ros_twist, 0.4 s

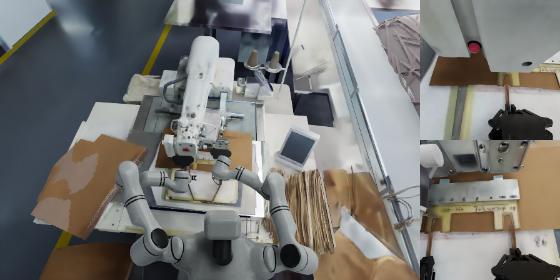R 418 14 20, 26 -1 -96, -3 -100 1, 7. L 413 184 24, 46 3 -89, 4 -100 -1, 7. Camera -147 42 1201, 57 3 -82, 8 -100 1

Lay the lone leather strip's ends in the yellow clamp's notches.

right_twist: {linear: {x: 0.017, y: 0.006, z: -0.010}, angular: {x: -0.01, y: -0.01, z: 0.06}}
right_gripper: {position: 0.000}
left_twist: {linear: {x: 0.021, y: -0.006, z: -0.011}, angular: {x: -0.01, y: -0.01, z: -0.07}}
left_gripper: {position: 0.000}
